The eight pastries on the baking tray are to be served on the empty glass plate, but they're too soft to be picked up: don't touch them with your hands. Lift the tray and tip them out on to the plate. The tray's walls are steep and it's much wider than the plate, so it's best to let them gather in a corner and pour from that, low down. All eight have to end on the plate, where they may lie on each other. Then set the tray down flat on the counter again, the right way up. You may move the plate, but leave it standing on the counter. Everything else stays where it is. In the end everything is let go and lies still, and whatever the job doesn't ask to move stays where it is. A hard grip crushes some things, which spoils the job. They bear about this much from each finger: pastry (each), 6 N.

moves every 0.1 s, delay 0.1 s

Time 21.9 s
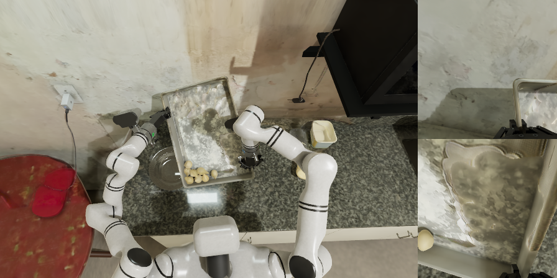C561 R538727343515599498596486525008e567651313 L454705399527540588590456493008e413712296

R495498505502500500493 L495493502503500499493
R495497505503499499493 L494493502503500499493
R495497505503499499493 L494494502503500499493
R496498505 L495495502
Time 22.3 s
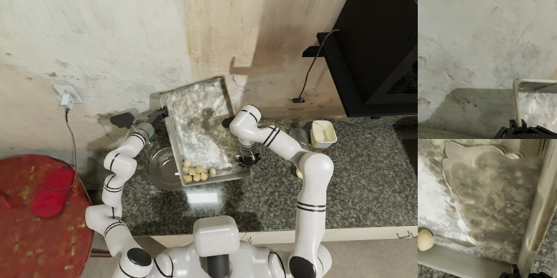C561 R536726345516599501595485526008e565651313 L452703400526537589589456492008e412713295

R498499503 L497496501
R500499502 L499496500
R501499502 L500496500
R501499502 L500496500
